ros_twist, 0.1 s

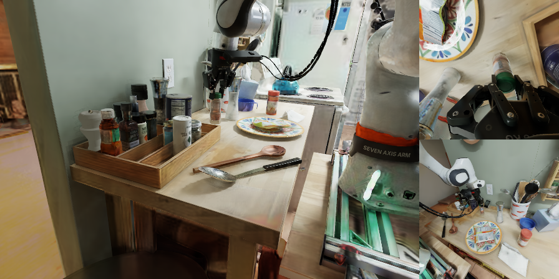R 506 -154 134, 16 -8 -98, 41 91 -1, 40. Camera 109 649 293, 43 -83 -35, -88 -47 3

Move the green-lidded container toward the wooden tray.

twist: {linear: {x: -0.007, y: 0.018, z: -0.047}, angular: {x: 0.00, y: -0.01, z: 0.06}}
gripper: {position: 0.000}
